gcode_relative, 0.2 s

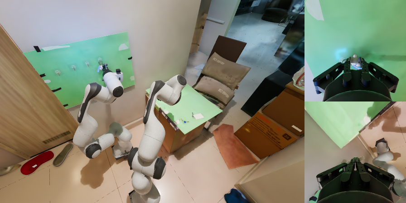R 354 180 830, -11 59 -80, -62 -66 -41, 3. L 61 479 1010, 0 100 -3, -14 -3 -99, 30. Camera -40 -421 1512, 35 60 -72, 86 -50 0

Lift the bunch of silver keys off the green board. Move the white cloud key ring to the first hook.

T1 G91 G1 X-20.6 Y6.3 Z36.3 A10.0 B-1.0 C11.5 S0.1
T2 G91 G1 X-17.4 Y-14.1 Z-0.8 A-0.1 B0.1 C-0.1 S0.0
